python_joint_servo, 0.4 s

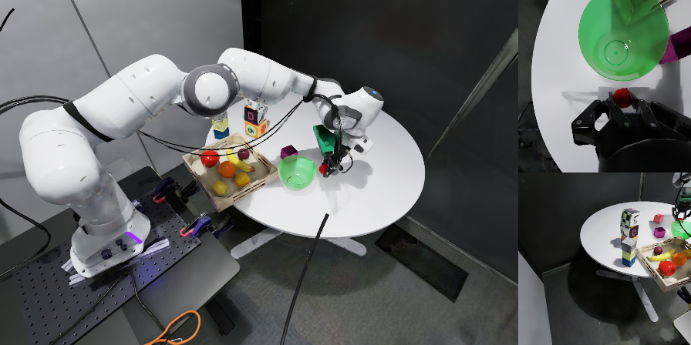R joints -4 72 -35 -55 39 104 4, 677 -259 57, -16 15 -98, 64 77 2, 44. Camera 55 -542 758, 46 48 -75, 73 -69 0
arm.servo_j([-0.078, 1.250, -0.606, -0.951, 0.681, 1.818, 0.063])
arm.gripper.move(0.044)

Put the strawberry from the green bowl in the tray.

arm.servo_j([-0.035, 1.100, -0.652, -1.000, 0.620, 1.690, -0.043])
arm.gripper.move(0.004)
